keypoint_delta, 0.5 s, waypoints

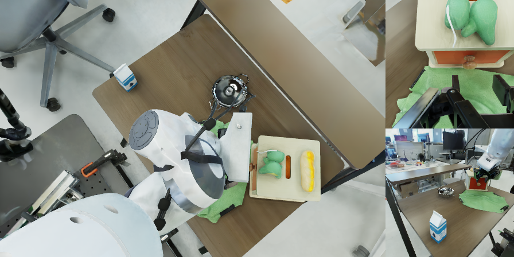R 115 736 98, 57 82 -5, -9 0 -100, 48. Camera 832, 0 97 25, 100 0 0

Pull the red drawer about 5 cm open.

R526535499501499493501499502
